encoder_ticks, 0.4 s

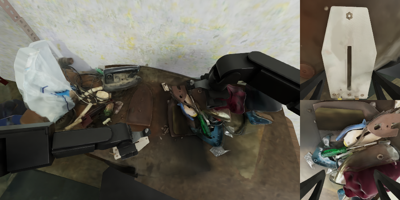R joints -44 42 61 -91 -52 48 83, 497 -212 172, 1 0 -100, 100 0 1, 85. L joints 29 -34 -88 98 34 4 -68, 345 115 12, 1 -1 -100, -94 -34 -1, 78. Torso joints 120. Base. Camera 219 23 633, 50 -1 -87, 0 -100 1
1544,2523,2740,1014,1452,2599,2997,85,2381,1665,1052,3159,2438,2093,1273,78,120,0,0,2048

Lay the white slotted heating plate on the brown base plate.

1544,2523,2740,1014,1452,2599,2997,84,2381,1665,1051,3167,2442,2095,1259,76,120,0,0,2048
